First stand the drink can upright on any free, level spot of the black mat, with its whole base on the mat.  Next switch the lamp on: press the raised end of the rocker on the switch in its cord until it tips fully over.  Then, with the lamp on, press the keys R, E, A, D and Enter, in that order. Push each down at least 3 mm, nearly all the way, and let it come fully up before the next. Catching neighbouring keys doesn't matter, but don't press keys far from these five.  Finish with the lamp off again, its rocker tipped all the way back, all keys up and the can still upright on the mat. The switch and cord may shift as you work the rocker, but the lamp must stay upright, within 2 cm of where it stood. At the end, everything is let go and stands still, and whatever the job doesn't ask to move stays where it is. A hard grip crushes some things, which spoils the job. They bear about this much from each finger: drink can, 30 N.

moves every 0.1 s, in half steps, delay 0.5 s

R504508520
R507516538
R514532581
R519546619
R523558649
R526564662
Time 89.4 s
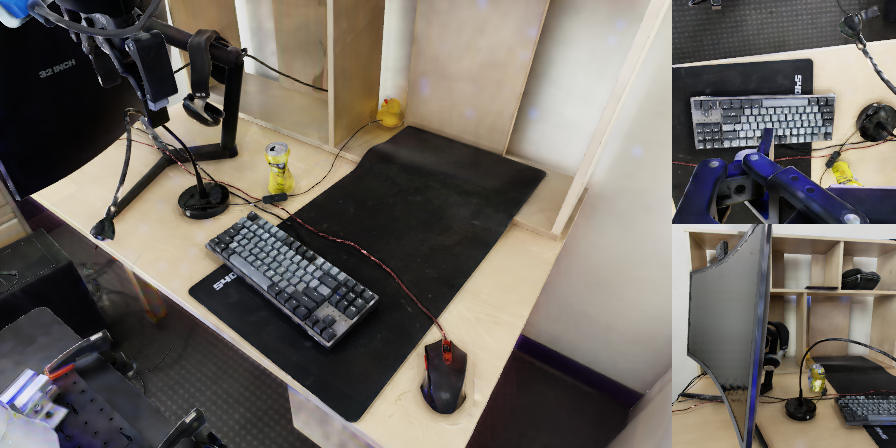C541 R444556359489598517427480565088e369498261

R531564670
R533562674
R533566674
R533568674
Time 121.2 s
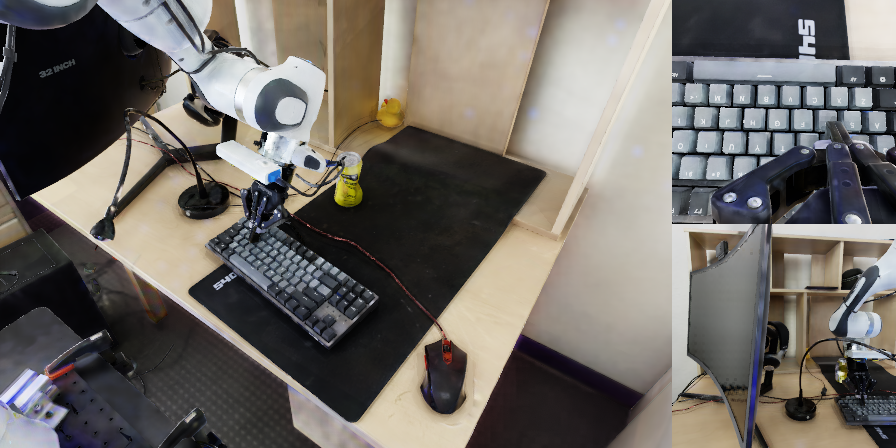C541 R457651406466587465427499568000e427516353

R492514499
R492514499
R492514499
R492514499
R492514499
R492498499
R492484499
R492468499
R492454499
R474452502
R456454501
R438472503
R428490499
R439500493494502500500
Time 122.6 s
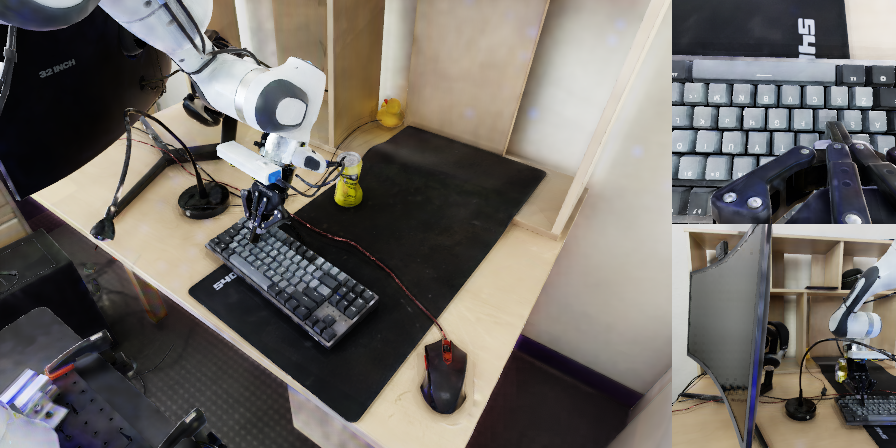C541 R457650407466587465427499568000e427516353

R459504489
R477506490
R485508489
R487510491
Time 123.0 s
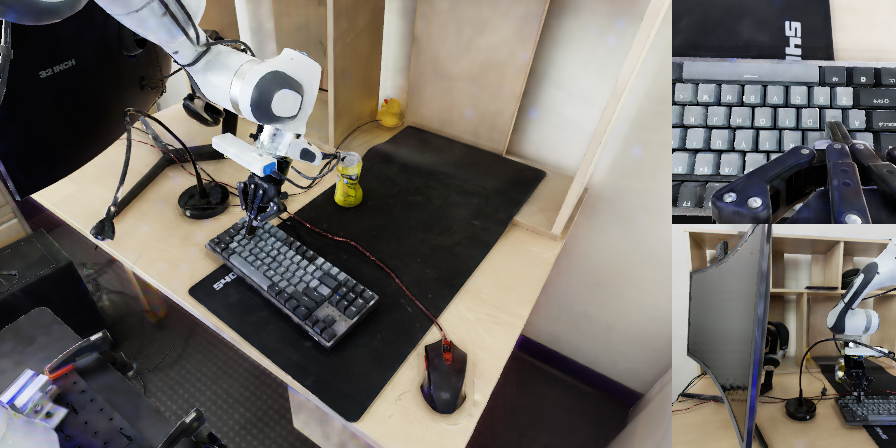C541 R454648409466587465427499569000e426515353

R487512493
R487514493
R487516493
R489514493
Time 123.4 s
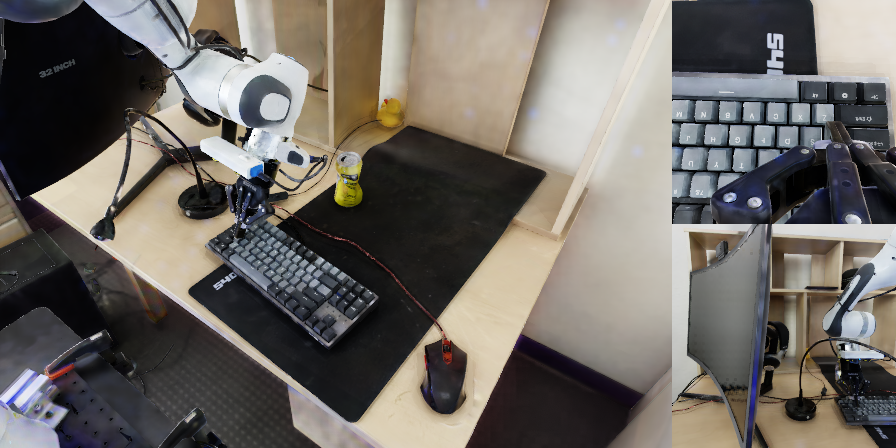C541 R449650409466587464427500568000e424515353

R489514493
R489514493
R489514493
R489514493
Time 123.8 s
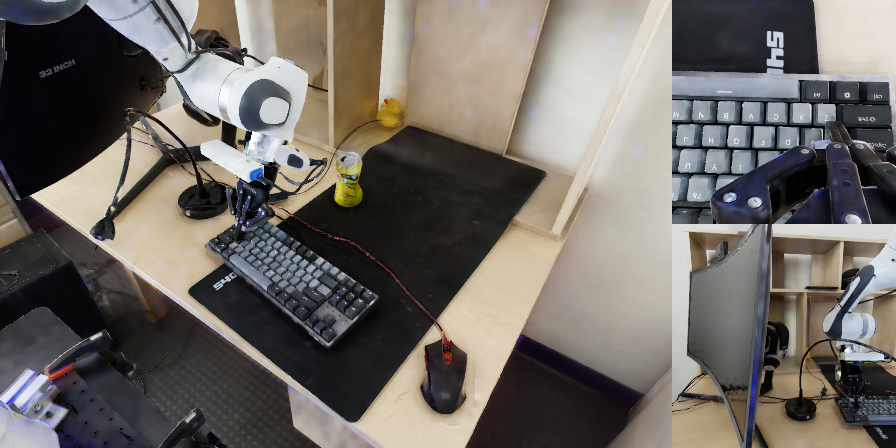C541 R449651409466587464427500568000e424515354

R489514493
R489514493
R489514493
R489498493
R489484493
R489468493
R489454493
R500450480
R511450463
R520468444
R523486432
R514498443
R501504458
R494506474
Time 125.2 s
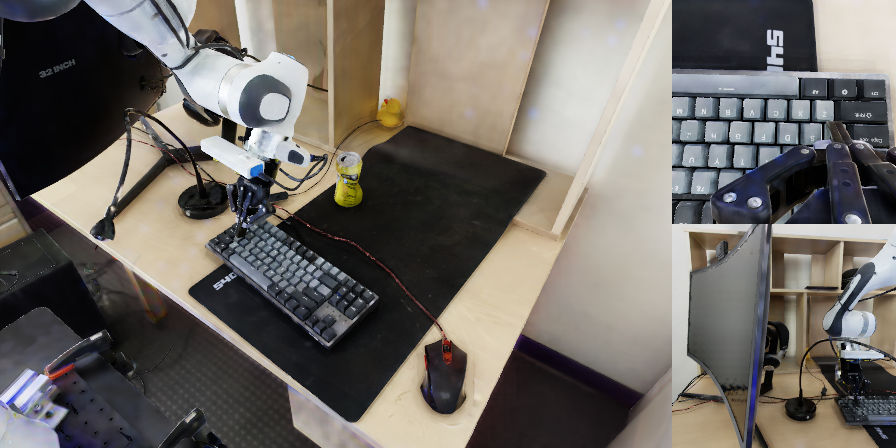C541 R450649410467588465427500569000e424514353

R491508485
R491510489
R491512491
R491514491
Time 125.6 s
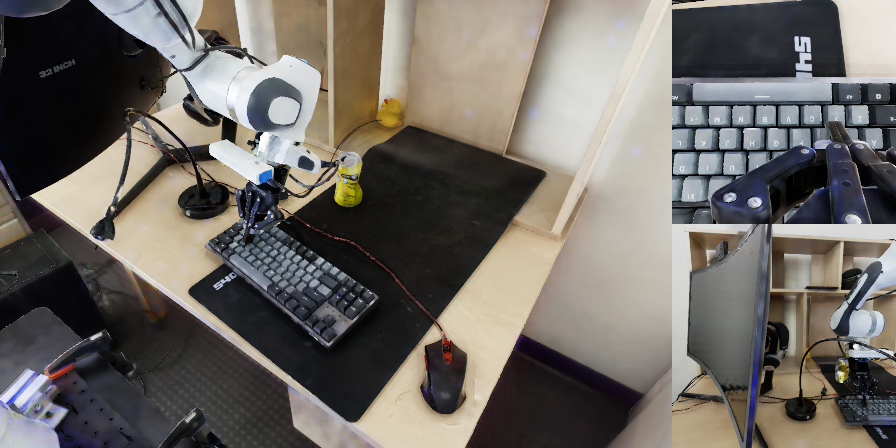C541 R454649404465587465429500571000e426513351

R491514491
R491514491
R491514491
R491514491
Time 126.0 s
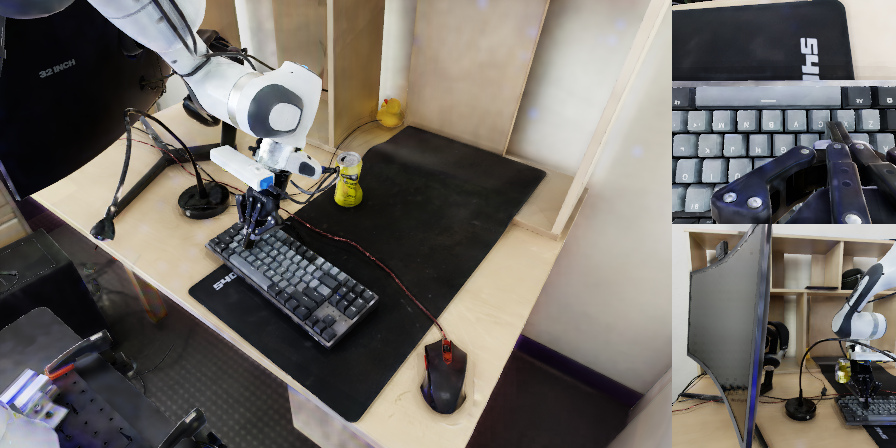C541 R454651402465587465429500571000e426513351

R491514491
R491514491
R491514491
R491514491
R491514491
R491498491
R491484491
R491468491
R491454491
R504454478
R517456463
R547462430496496502500
R571466402496496502500
R595470378494496502500
R606472368494496502500
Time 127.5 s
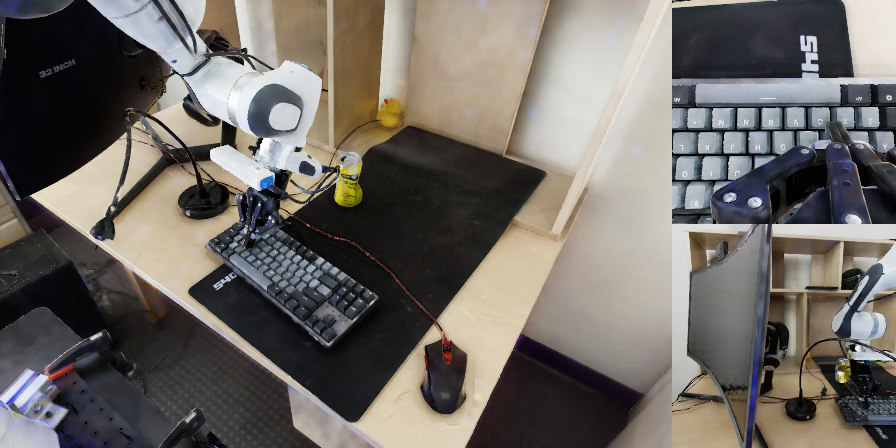C541 R455650403465587466429500571000e426513351

R602474370494494502500
R593478379494494504500
R567486403494494504500
R546494424494494504500
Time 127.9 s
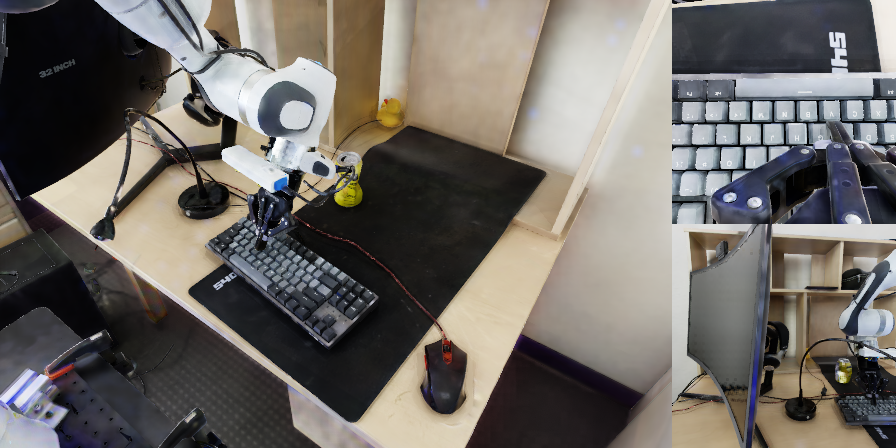C541 R464648397466588467429499571000e428512348

R521502454494492502500
R504508474492492503500
R497512486494492500500
R497514492494494500500
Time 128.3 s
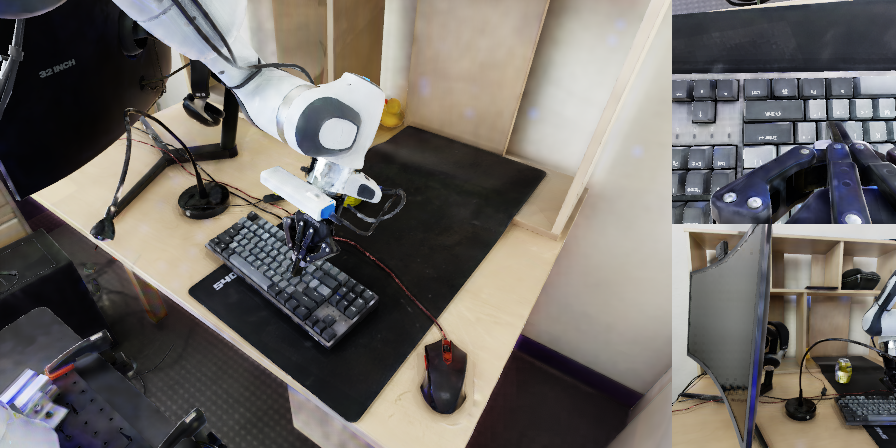C541 R482648380465588467430499571000e433511343

R500514494494494500500
R500512496496494500500
R500514496496494500500
R500516496496494498500
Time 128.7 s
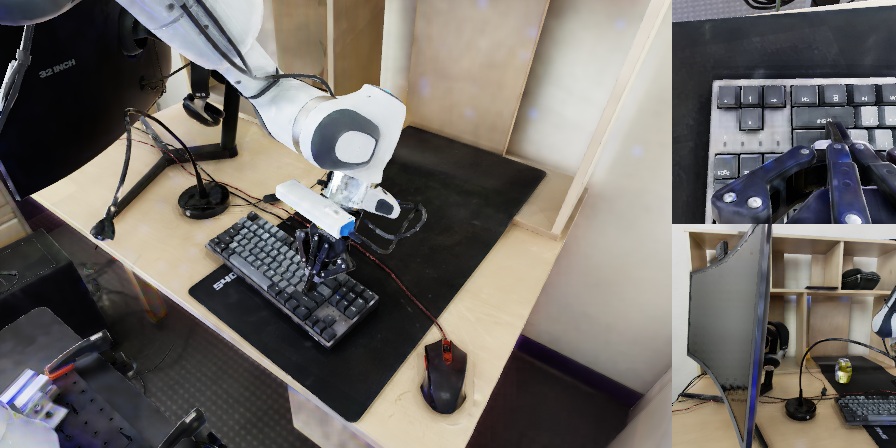C541 R486649373464587467430498571000e436512341

R500516496496494498500
R500516496496494498500
R500516496496494498500
R500516496496494498500
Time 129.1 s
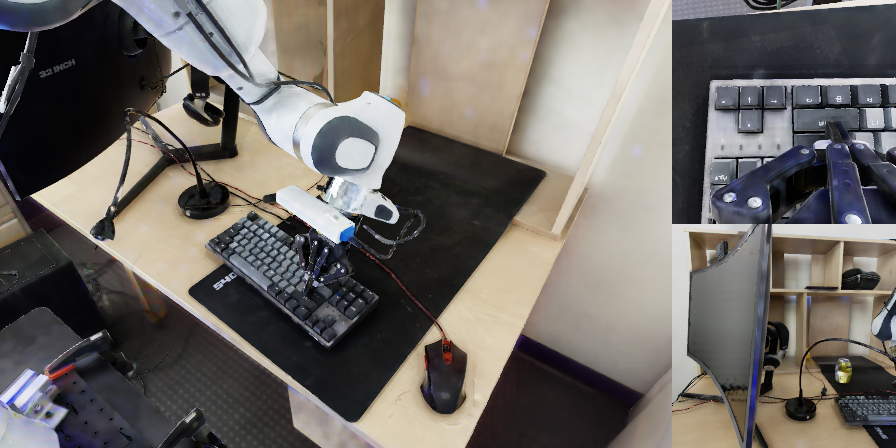C541 R486651372464587466430498571000e437513342

R500516496496494498500
R500516496496494498500
R500516496496494498500
R500516496496494498500
R500494496496494498500
R500472496496494498500
R498442504496494498500
R495414512496494498500
R486414523500484500500
R478424532502476500500
R468450555510460497500
R461470573514448497500
R459486593520440494500
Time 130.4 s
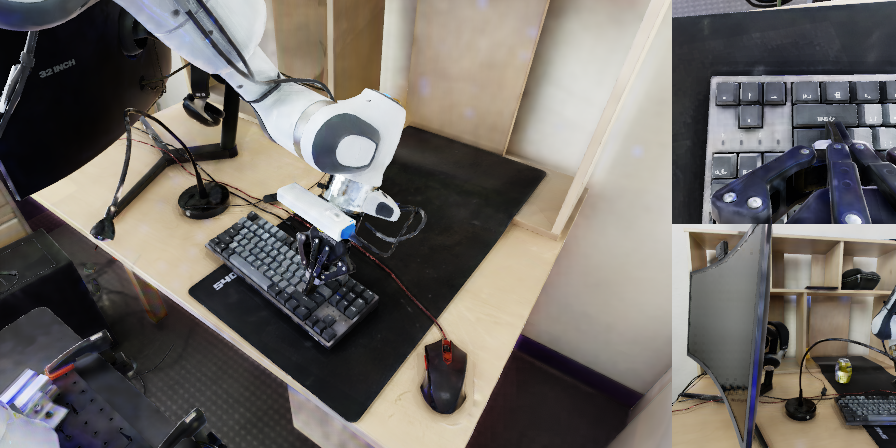C541 R487649374465587467430498571000e436513342

R458492604521436492500
R458494607523434492500
R460494607523434492500
R462496607523434492500
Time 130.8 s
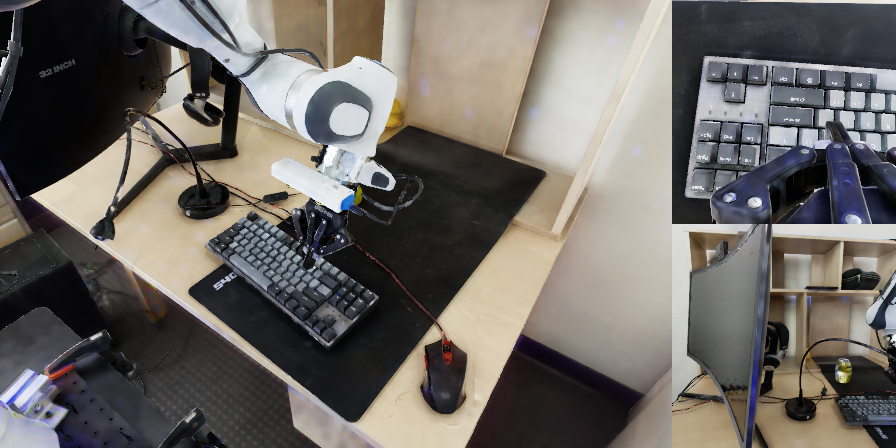C541 R486642382469590468422495563000e432509341

R464498609523434492500
R466500611523434492500
R469504615523434492500
R469506619523436492500
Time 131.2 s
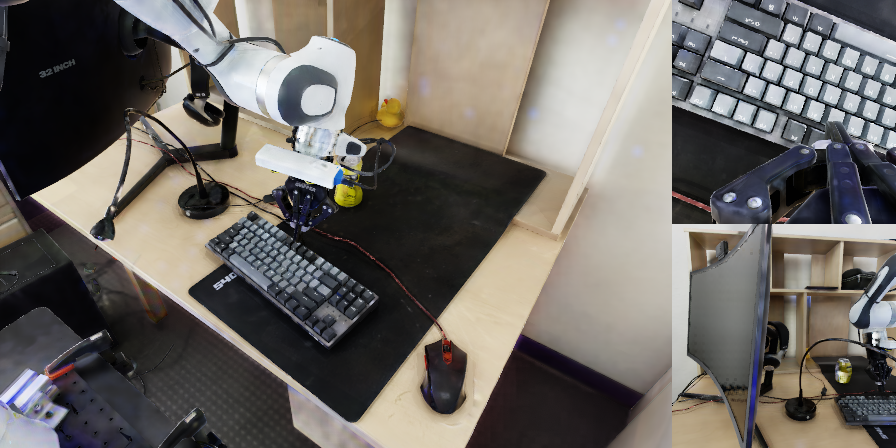C541 R480642401481594473407491536000e429509344

R471506623523436492500
R479506598521440492500
R488504573519444493500
R492506557514460493500
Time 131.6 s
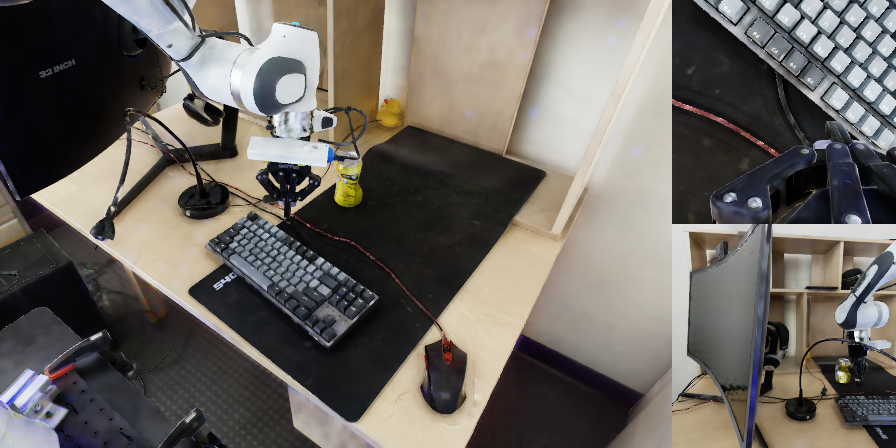C541 R473642419491598484400492504000e426509347

R492508551506476496500
R490520549502486498500
R490530551500490498500
R493534543498492496500
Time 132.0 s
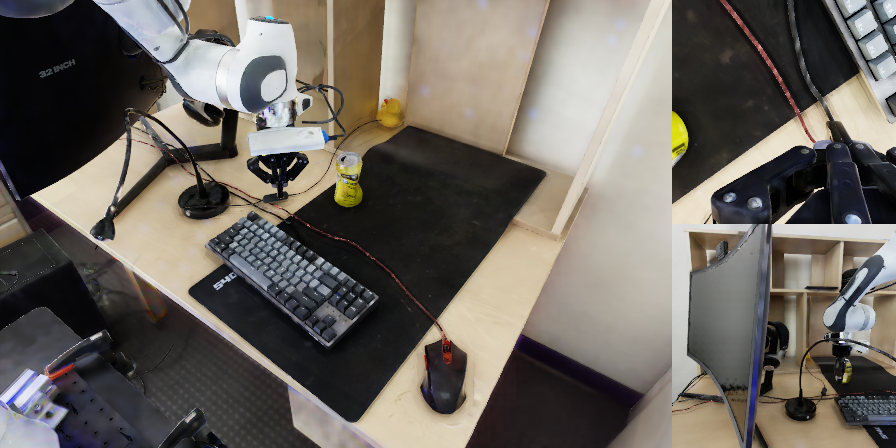C541 R468643436497600496404496474000e426512350

R495532535498492496500
R498524526498494496500
R500518522498496496500
R501512518
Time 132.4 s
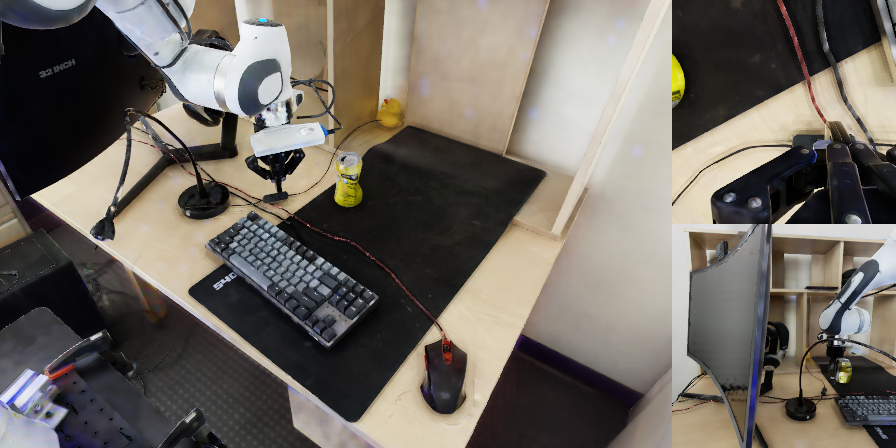C541 R467645443498600501407499464000e426515352

R501510518
R501506512498496496500
R501502510498498494500
R500498506498498494500
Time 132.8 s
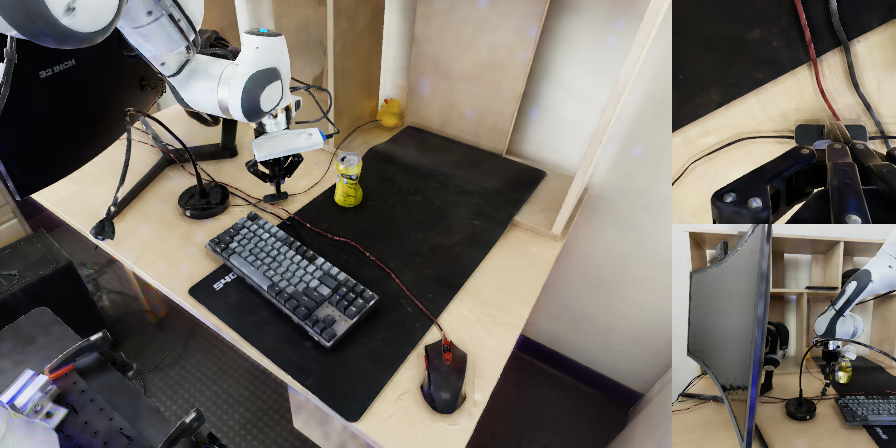C541 R465651448498600501408498462000e427520356

R500496504498498494500
R500494504498498494500
R500494502
R498496502
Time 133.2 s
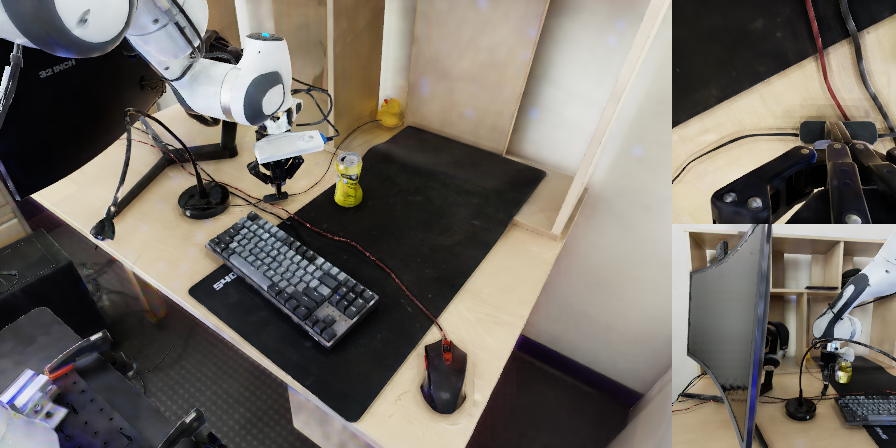C541 R466653449498600501408498462000e428522357

hold
hold
R502498496
R502498496
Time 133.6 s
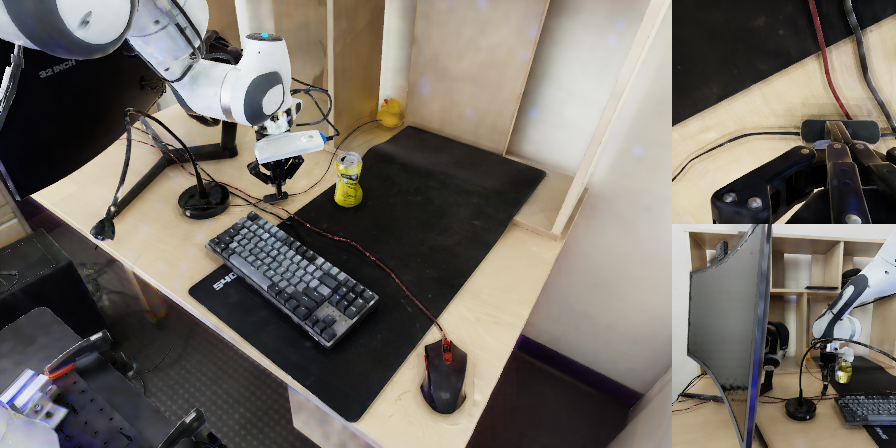C541 R466653450499600501408499461000e428522358

R502498496
hold
hold
hold
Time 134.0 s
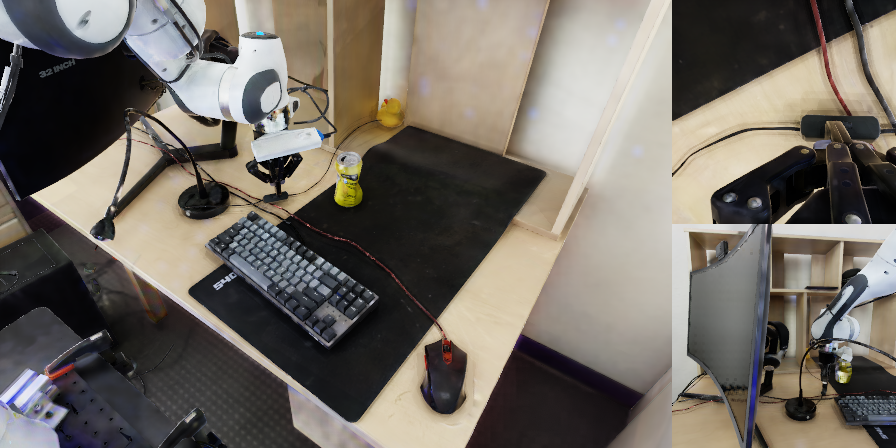C541 R465653451500600500408500461000e427522358

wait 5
R500504500
R500510500500502502500
R498518504
R497524508
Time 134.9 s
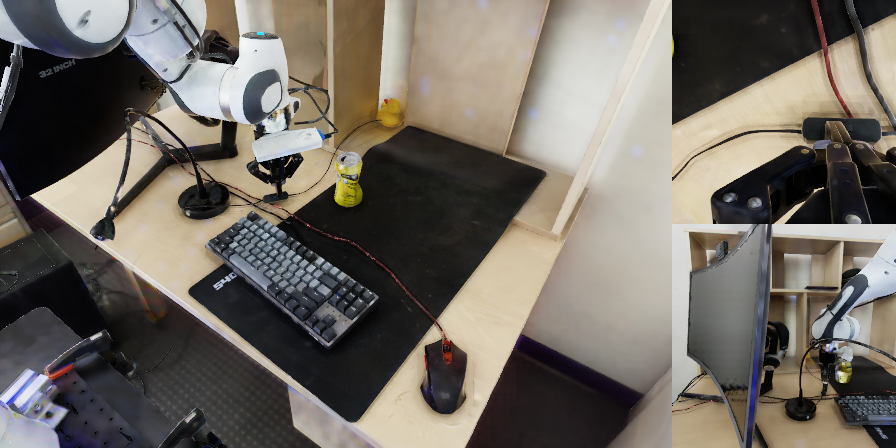C541 R466653450500600500408500461000e428522358

R495532514
R495540518
R495548518
R495560514
R497558510
R498556504
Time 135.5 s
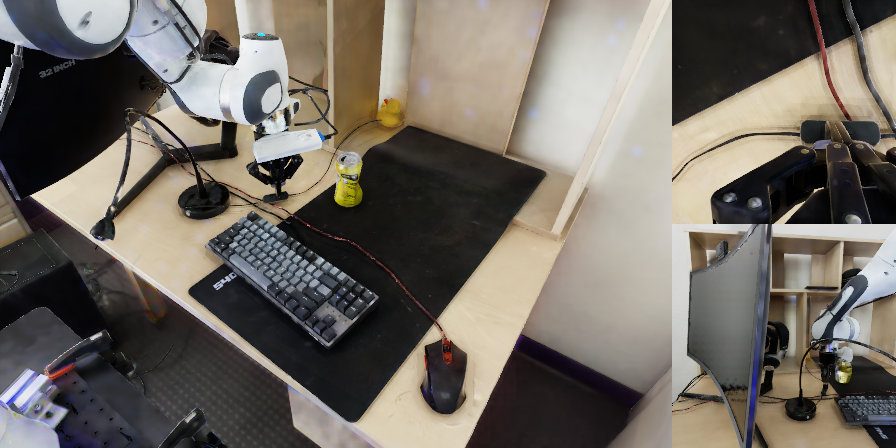C541 R465653450500600499408500461000e428523358

R498554498
R500552494
R499530492
R499508490
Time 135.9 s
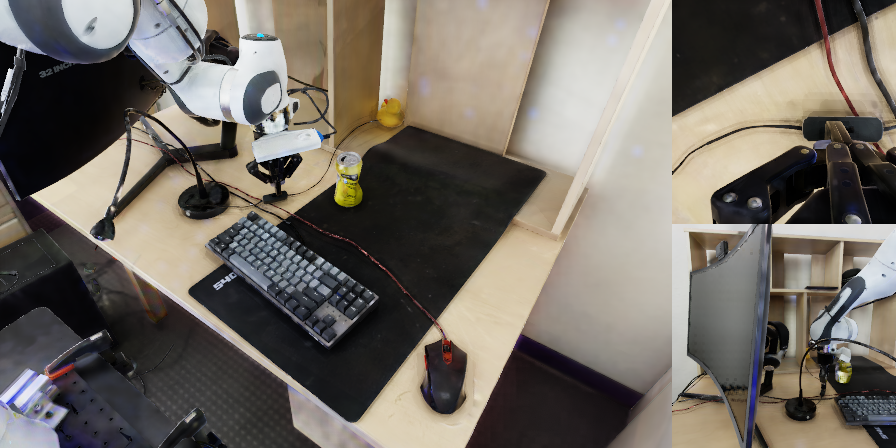C541 R465654452500600500408500461000e428524359

R501478490
R501446488
R499406490498502502540
R499376492500502502540
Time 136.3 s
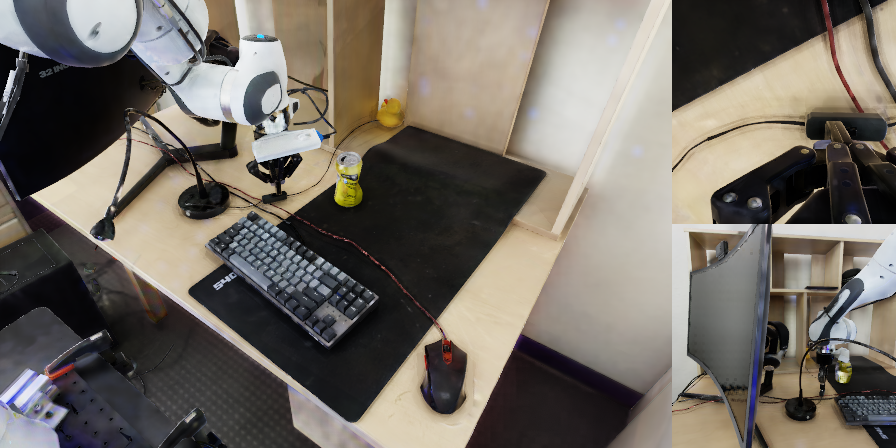C541 R465655453500600501408501461000e427525360

R495382492500502502540
R491402491502502504540
R487446491502502506540
R485480489502502506540
R483502489503502508540
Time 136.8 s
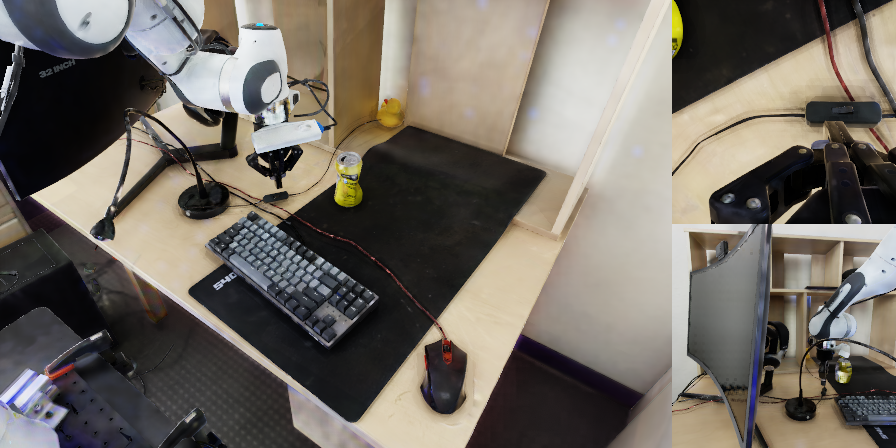C541 R466648453501600499408501461007e426522358

R483510491503502508540
R485506493503502508533
R488504497502502506524
R490502499502502506515
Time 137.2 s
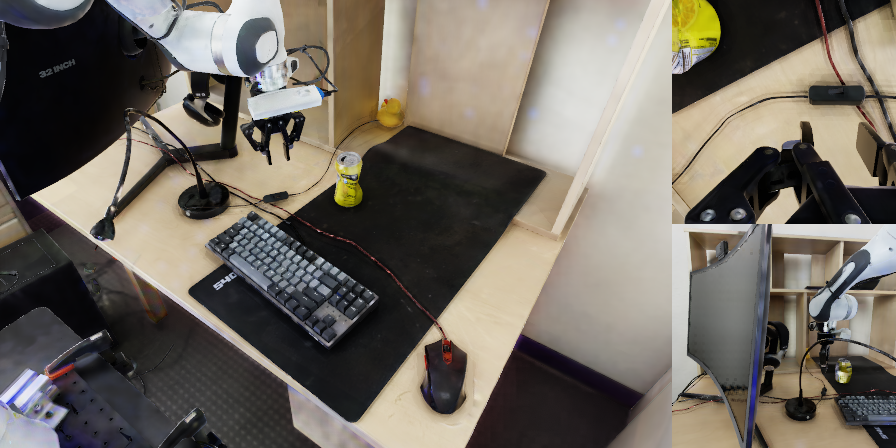C541 R467632453503600499408502461042e424515354

R494500498502500504506
R496498500
hold
hold
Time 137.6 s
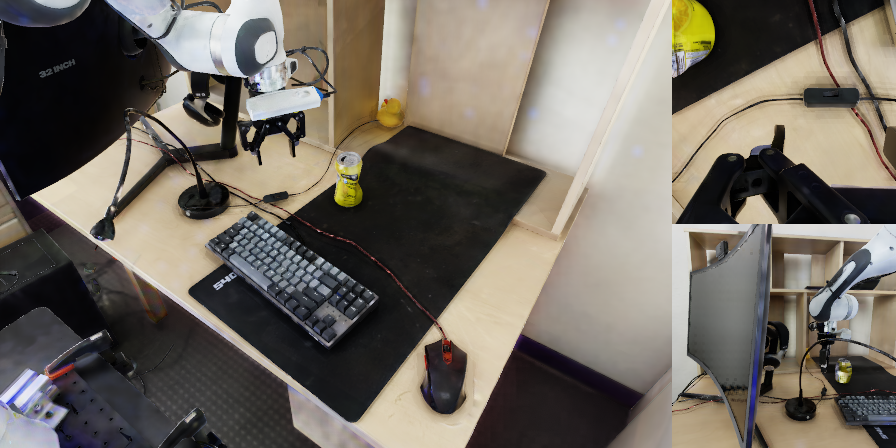C541 R466633452502600498408501461078e424515354

hold
hold
hold
hold
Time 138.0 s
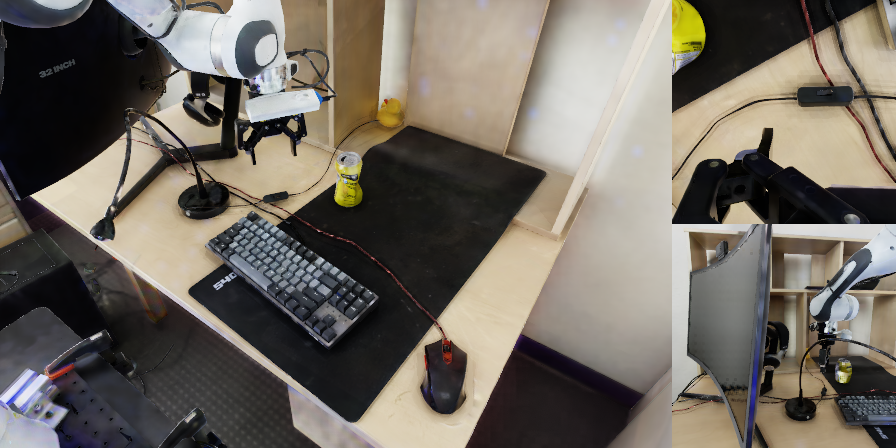C541 R465633452500600499407499463088e424515353

hold
hold
hold
hold
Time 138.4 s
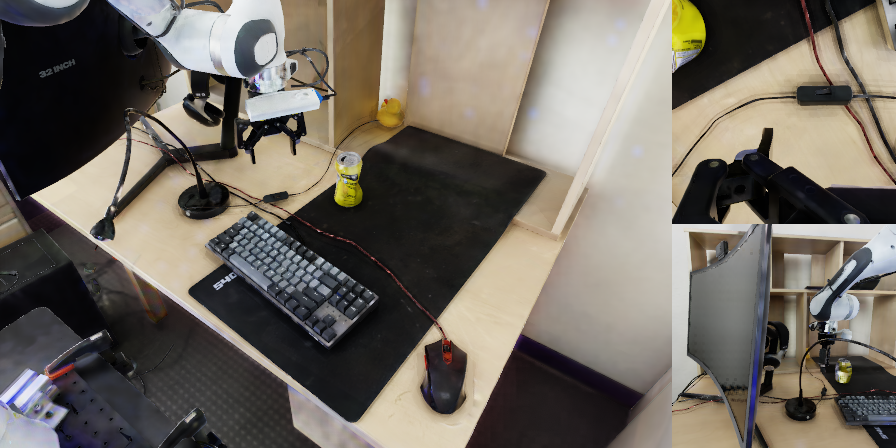C541 R465633452500600499408499462088e424514353

hold
hold
hold
hold
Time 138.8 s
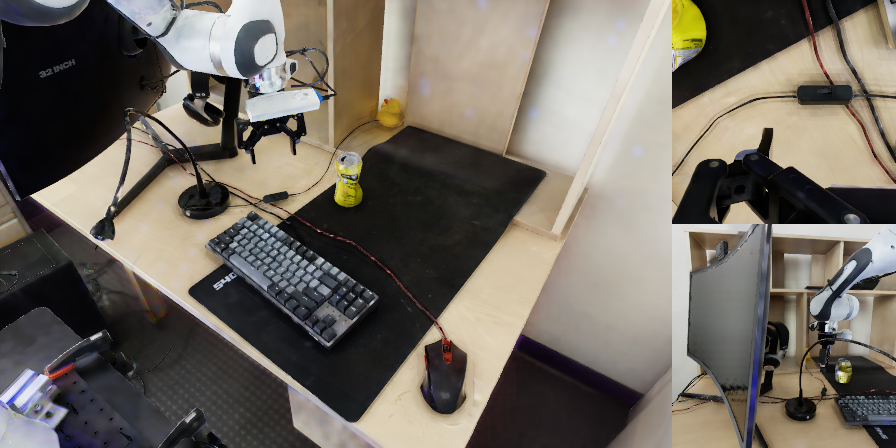C541 R465633452500600500408499461088e424514353

hold
hold
hold
hold
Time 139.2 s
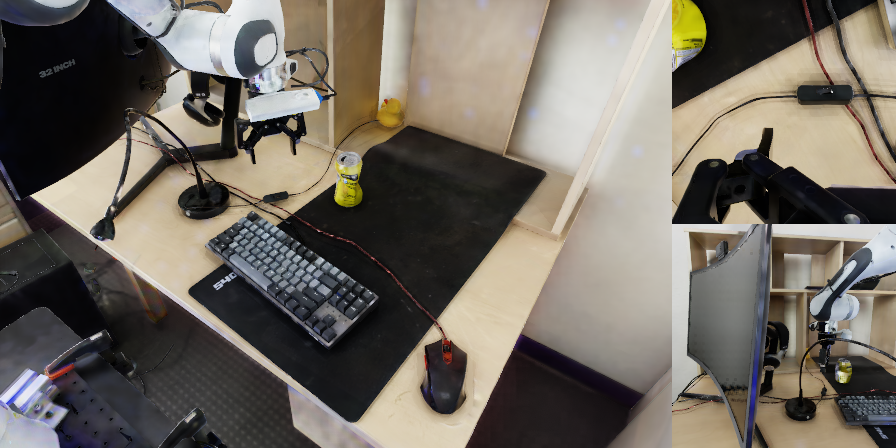C541 R465633452500600500408499461088e424514353

done
